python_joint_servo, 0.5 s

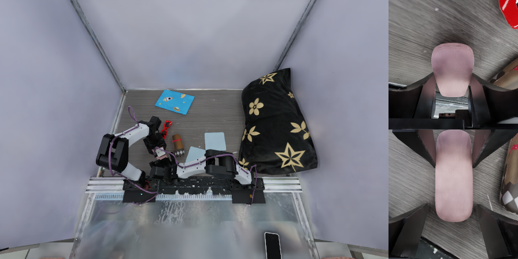R joints 88 124 79 -7 46 43, 121 182 25, 72 40 -56, 48 -88 -1, 89. L joints -17 88 48 -51 0 -45, 198 220 31, -1 0 -100, 48 -88 0, 62. Camera -179 -15 954, 50 1 -87, 0 -100 -1
right.servo_j([1.529, 2.169, 1.373, -0.126, 0.795, 0.750])
right.gripper.move(0.089)
left.servo_j([-0.291, 1.544, 0.846, -0.882, 0.001, -0.792])
left.gripper.move(0.062)

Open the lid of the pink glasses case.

right.servo_j([1.526, 2.170, 1.373, -0.125, 0.791, 0.744])
right.gripper.move(0.049)
left.servo_j([-0.286, 1.531, 0.840, -0.876, -0.005, -0.788])
left.gripper.move(0.048)
